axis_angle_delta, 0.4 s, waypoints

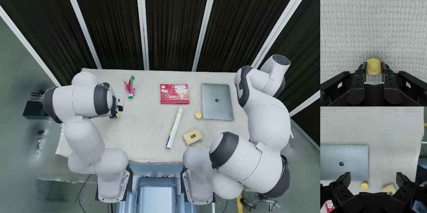R 337 -488 309, 0 1 -100, -100 3 0, 85. L 384 286 37, 0 0 -100, -100 -1 0, 25. Camera -199 -20 1205, 49 0 -87, 2 -100 1

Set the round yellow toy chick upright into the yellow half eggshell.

left position: 0.1 -2.2 5.3; gripper: 0.0
